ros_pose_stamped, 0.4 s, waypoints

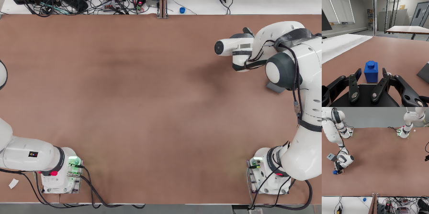R 673 -28 68, 37 -80 -47, -90 -43 1, 70. Camera -77 542 1037, 35 0 -94, 0 -100 0
pose: {position: {x: 0.6735, y: -0.0284, z: 0.0676}, orientation: {x: 0.726, y: -0.456, z: 0.432, w: 0.280}}
gripper: {position: 0.0704}

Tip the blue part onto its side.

pose: {position: {x: 0.6844, y: -0.0446, z: 0.0422}, orientation: {x: 0.725, y: -0.456, z: 0.434, w: 0.279}}
gripper: {position: 0.0699}
